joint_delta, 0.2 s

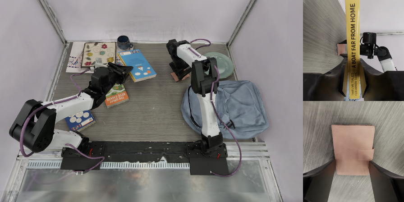R joints 18 136 114 -65 24 82, 461 -198 19, 18 -37 -91, -90 -43 0, 69. L joints -29 76 34 30 -5 -79, 355 84 194, 89 -39 -21, 11 -28 95, 20. Camera -184 -14 863, 47 -2 -88, 0 -100 2

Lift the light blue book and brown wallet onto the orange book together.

R501505498495501507460 L588439415463602569480
